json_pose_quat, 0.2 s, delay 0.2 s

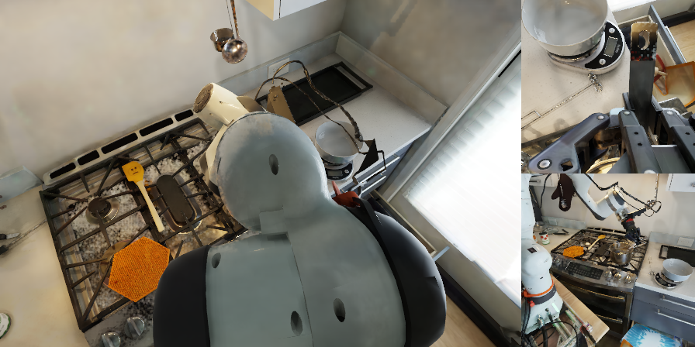R 561 -164 243, 4 -64 -77, -100 -3 -2, 18. Camera 99 36 903, 53 -12 -84, -22 -97 0
{"arm": {"position": [0.561, -0.164, 0.243], "rotation": [0.228, 0.672, -0.658, 0.251], "gripper": 0.018}}

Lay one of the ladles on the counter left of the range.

{"arm": {"position": [0.560, -0.175, 0.301], "rotation": [0.232, 0.673, -0.661, 0.237], "gripper": 0.000}}
